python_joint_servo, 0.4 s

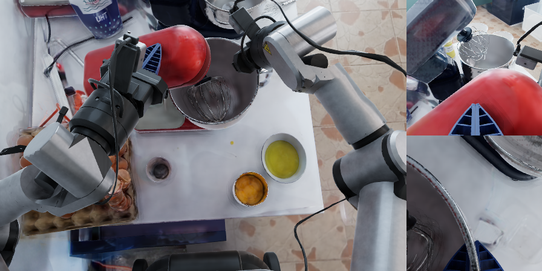R joints -67 -38 41 -60 116 -70 84, 575 -148 174, 35 23 -91, 55 -84 0, 5. L joints -46 49 -30 -131 -155 -69 -133, 498 49 395, 82 -42 -37, -46 -89 0, 0. Camera 188 -21 1005, 22 -1 -98, -7 -100 0
right.servo_j([-1.178, -0.665, 0.724, -1.042, 2.021, -1.214, 1.469])
right.gripper.move(0.005)
left.servo_j([-0.808, 0.847, -0.516, -2.289, -2.702, -1.211, -2.319])
left.gripper.move(0.000)

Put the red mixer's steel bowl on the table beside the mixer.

right.servo_j([-1.164, -0.681, 0.692, -1.057, 1.979, -1.212, 1.472])
right.gripper.move(0.000)
left.servo_j([-0.807, 0.845, -0.520, -2.288, -2.691, -1.212, -2.318])
